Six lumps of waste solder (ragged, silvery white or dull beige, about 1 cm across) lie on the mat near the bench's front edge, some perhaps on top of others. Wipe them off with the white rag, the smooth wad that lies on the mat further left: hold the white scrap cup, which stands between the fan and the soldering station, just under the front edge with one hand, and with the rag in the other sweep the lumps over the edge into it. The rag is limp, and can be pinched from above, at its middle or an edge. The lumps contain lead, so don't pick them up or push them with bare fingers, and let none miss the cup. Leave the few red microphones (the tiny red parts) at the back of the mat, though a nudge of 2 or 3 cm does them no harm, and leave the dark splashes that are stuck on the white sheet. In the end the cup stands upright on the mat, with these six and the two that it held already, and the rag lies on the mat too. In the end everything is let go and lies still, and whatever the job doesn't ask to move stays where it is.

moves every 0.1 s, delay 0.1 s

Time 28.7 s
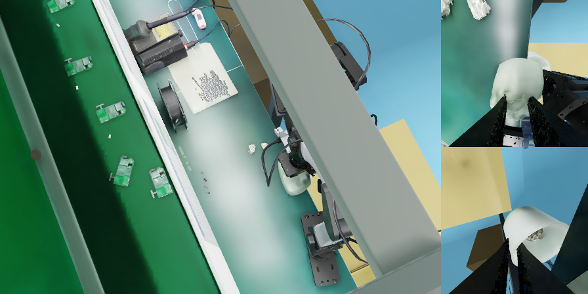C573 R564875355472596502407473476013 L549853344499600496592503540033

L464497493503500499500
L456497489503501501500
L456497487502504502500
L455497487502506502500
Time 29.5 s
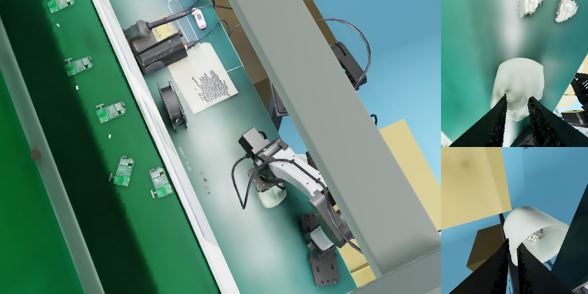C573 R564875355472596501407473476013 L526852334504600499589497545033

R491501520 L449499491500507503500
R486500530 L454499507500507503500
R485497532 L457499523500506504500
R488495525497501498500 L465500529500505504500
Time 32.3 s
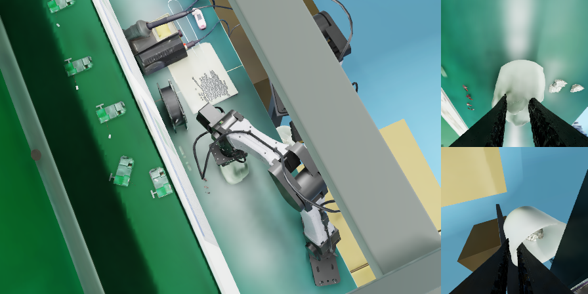C573 R553875378472596501407473477013 L503853352502600498591499540033

L496500502
L497500502
L498500501
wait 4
L508501504
R500500499 L517503507
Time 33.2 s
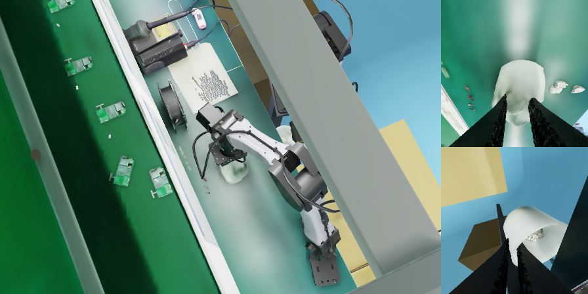C573 R553875378472596502406473477013 L502853353501600498591500541033

L528503511
L538503514
L545502513501500497500
L552500515502500495500
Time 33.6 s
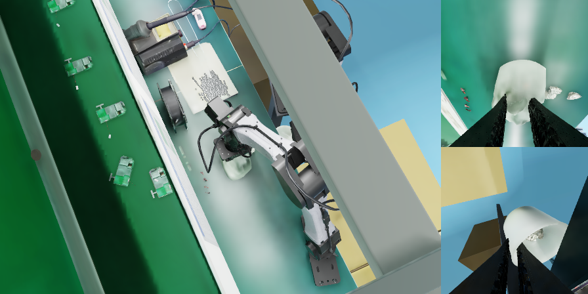C573 R553875378472596502406473477013 L506853357495600496591506541033

L555500515503500493500
L555499514503500493500
L551499510502499492500
L549500508502499492507
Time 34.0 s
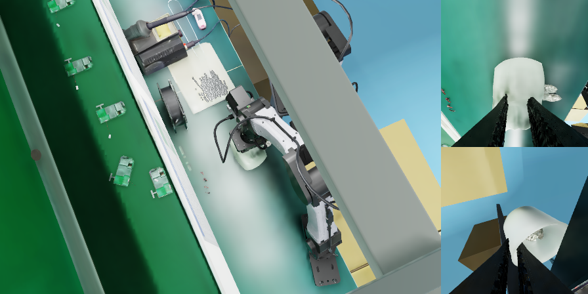C573 R553875378472596502406473477013 L516853363493600497592508540031

L544500505501499492500
L541500502501499492500
L541499501501499491500
L541500501501500491507
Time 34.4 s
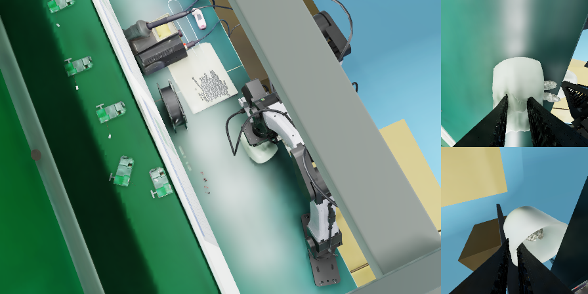C573 R553875378472596502406473477013 L524854367492600498591508540029

L541500501500500491500
L541500500500500491500
L541500500500500491500
L540500500500500491500
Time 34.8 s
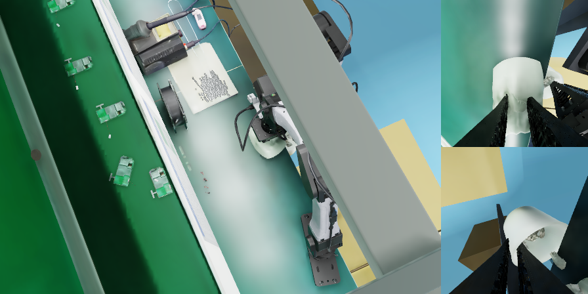C573 R553875378472596502406473477013 L531853370492600499591507541029

L533500497499500491500
L526500494499500491500
L521500492499500492500
L516499490499500493500
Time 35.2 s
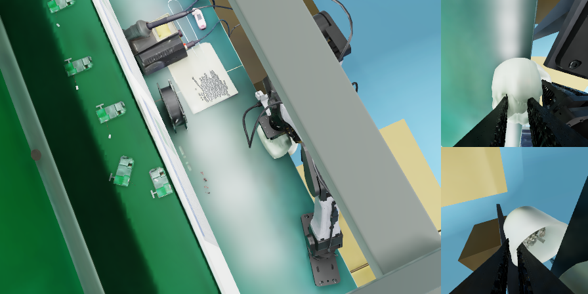C573 R553875378472596502406473477013 L536854372495600500591505541029

L501498484498500494500
L488497478498501494500
L475496474498501495500
L464496470498502497500
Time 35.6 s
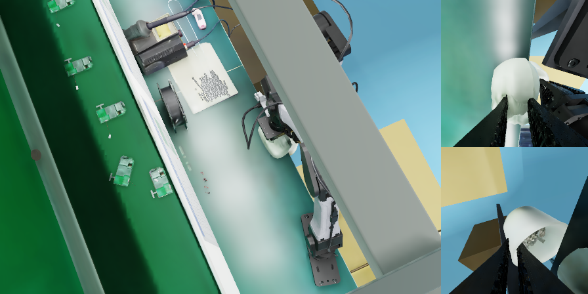C573 R553875378472596502406473477013 L534854371499600501591501542029

L466495471498503498500
L467495473498505498500
L467496474498506498507
L466495476498505499500
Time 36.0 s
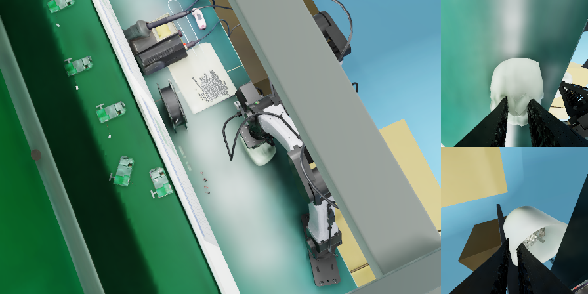C573 R554875378472596501406473477013 L520854364499600501590500544028

L465495478498505499500
L468496481498505498500
L473498483497506498500
L480500483496506497500
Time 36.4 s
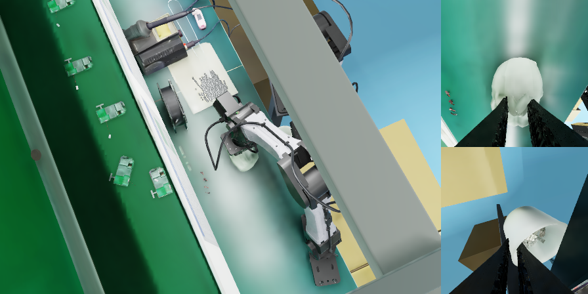C573 R554875378472596501406473477013 L507853360497600503590501545028

L489500485496505496500
L491500486496505496500
L493499487496504496500
L493499487496504497500
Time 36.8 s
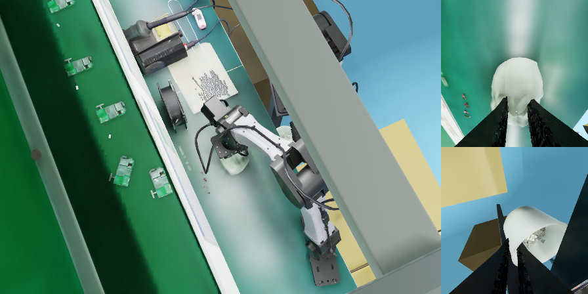C573 R554875378472596501406473477013 L502853358498600502590501543028

L495500488496503497500
L496500488496503497500
L495500488496503496500
L495499487497503496500
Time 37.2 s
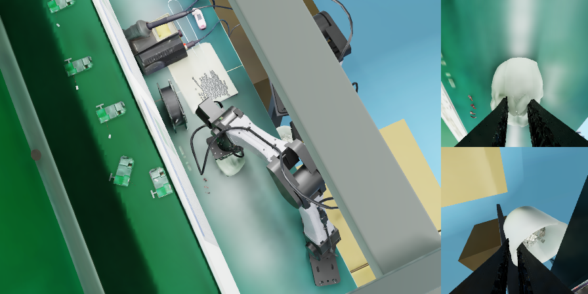C573 R554875378472596502406473477013 L499853358498600502591501542028

L496499488497502496500
L500500489497502497500
L503500491497503497500
L504500492497503496500
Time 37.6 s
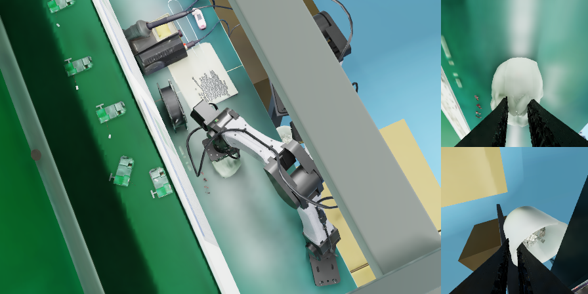C573 R554875378472596502406473477013 L497853356498600502591501542028

L504500492497503496500
L504500492497502497500
L504500493497502497500
L504500494498501497500
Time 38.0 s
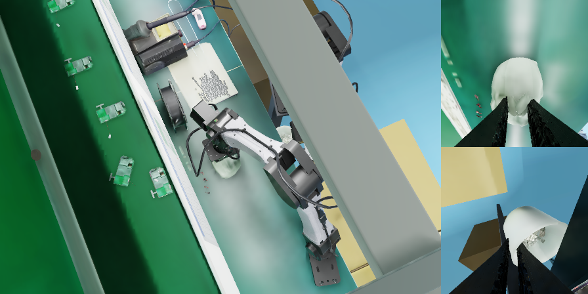C573 R554875378472596502406473477013 L497853356499600501591501541028

L502500496
L501500498
hold
hold
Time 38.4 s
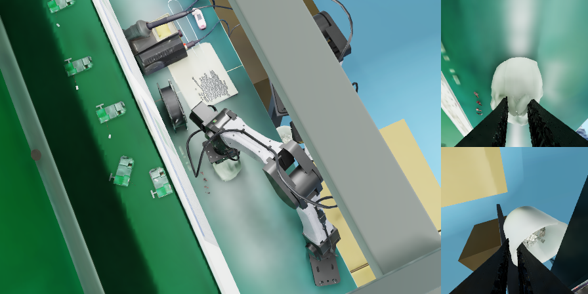C573 R554875378472596502406473477013 L498853354501600499592500540028

hold
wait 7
R514501502 L500500501500500501520
R529502503 L500500501500500501520
R529487504 L500500501500500500513
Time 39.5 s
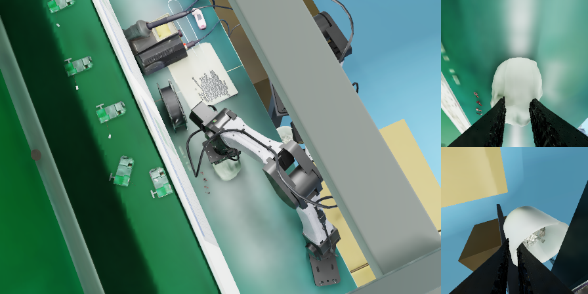C573 R557875377472596500407473475013 L497853354500600499592500540036

R521471506501503500500 L502501501500500500511
R507461510503505501500 L502501500500500500511
R500453512503504502500 L502501500500500500511
R497451515504503502500 L501501499500500500511
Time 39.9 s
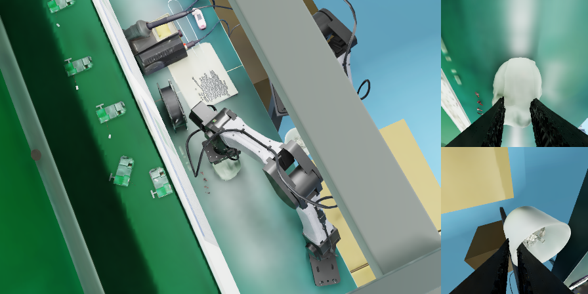C573 R564867375474597497406474476013 L497853354500600499592500540037

R494449517505502503500 L501501499500500500510
R490449516505502503500 L501495499500500500510
R488449514505501503500 L501489500500500500510
R487450513505501503500 L501484500500500500510
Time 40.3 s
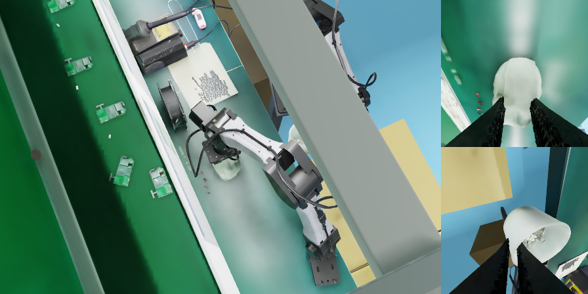C573 R565854375475597497406475477013 L497852354501600499592500540037

R475460505505501503500 L500476498500500500509
R464471497505501503500 L500471496500500500506
R456479492505500504500 L499466495
R456485487504497504500 L498462493
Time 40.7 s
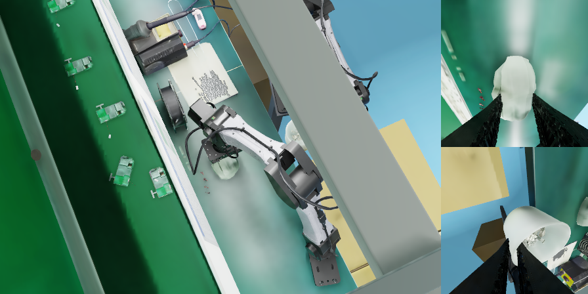C573 R560844373475597500405475481013 L497849355502600498592499540047

R458488482502494503500 L498460490
R457491479501494503500 L497458487
R470493485500493503500 L497463489
R473496481499493502500 L498470492501501503500
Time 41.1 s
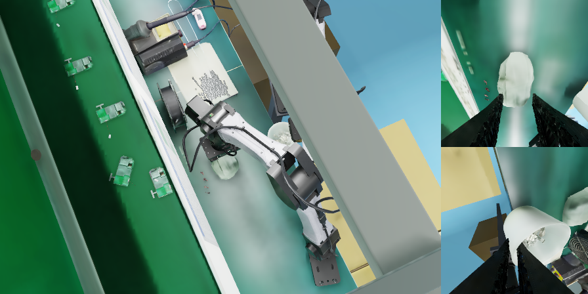C573 R547841368474597505405475482013 L497842354503600497591498541047

R475500479498493502500 L500478494501501503500
R472501476498495502500 L500482495501501503500
R475501476497496502500 L499482496502501503500
R482500480496495502500 L499482497502501504500
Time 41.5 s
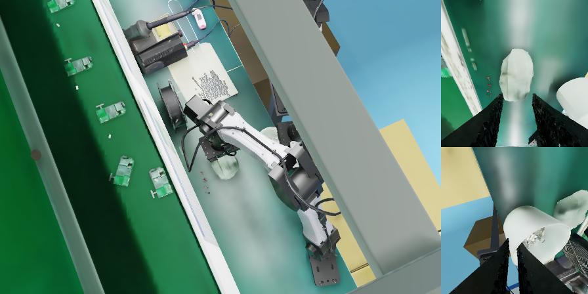C573 R539842364474596506405476479013 L497840353504600497591498541047

R489503484496496502500 L498484497502501503500
R492506489496497502500 L498489498
R494509491497498502500 L497496498
R493511494498499503500 L498501499
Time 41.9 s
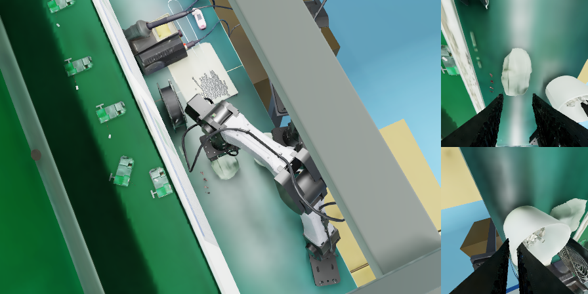C573 R537843361475597504406476477013 L497835352501600499592499540047

R493513497499499503500 L499502499
R493514500 L499502500
R493513501 L499502500
R493511500 L499502500
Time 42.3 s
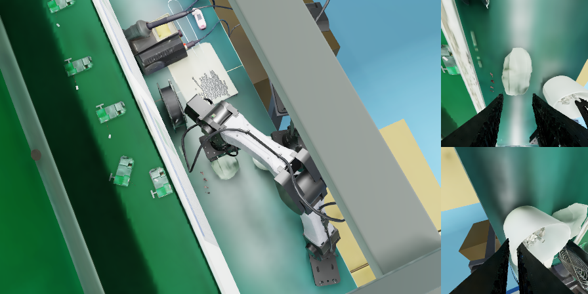C573 R537846360475597503406476477013 L497835352501600499592499540047

R493508500
R493506501
R493505502
R493505503
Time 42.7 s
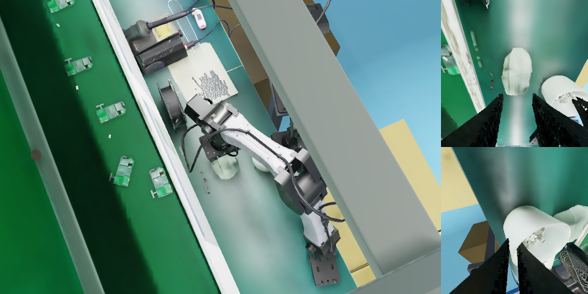C573 R537847359475597502406476477013 L497835352501600499592499540047

R493505503
R494504503
R496502500
R498500499
